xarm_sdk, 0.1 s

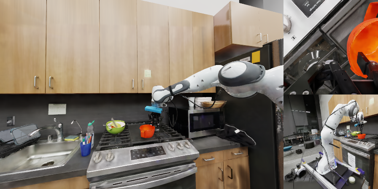R 736 -95 353, 12 -3 -99, 92 37 10, 39. Camera 173 474 605, 80 -60 3, -60 -80 -1
arm.set_servo_cartesian([736.0, -95.3, 353.3, 174.0, 4.2, 111.4])
arm.set_gripper_position(374)

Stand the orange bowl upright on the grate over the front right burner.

arm.set_servo_cartesian([748.4, -92.3, 316.6, 173.2, 4.2, 110.2])
arm.set_gripper_position(365)
